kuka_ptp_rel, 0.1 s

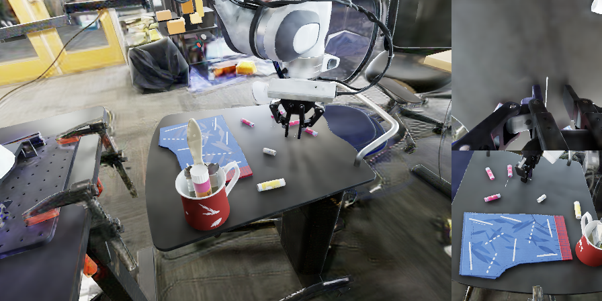R joints -15 64 23 -86 -34 142 -31, 670 59 14, -2 0 -100, -81 59 1, 28. Camera 355 -441 414, 18 77 -61, 95 -30 -9

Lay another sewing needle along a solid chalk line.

PTP_REL {A1 0.01, A2 -0.01, A3 0.01, A4 0.01, A5 0.05, A6 -0.13, A7 -0.01}
GRIP(27.8)
